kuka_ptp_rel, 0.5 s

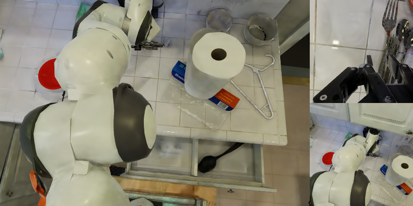R joints 23 40 -20 -94 26 135 74, 700 93 78, 6 12 -99, 99 14 7, 32. Camera 227 -34 860, 26 3 -97, 10 -100 0

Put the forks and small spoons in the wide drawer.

PTP_REL {A1 -0.77, A2 5.19, A3 -2.11, A4 8.37, A5 -0.30, A6 -4.73, A7 4.60}
GRIP(31.7)
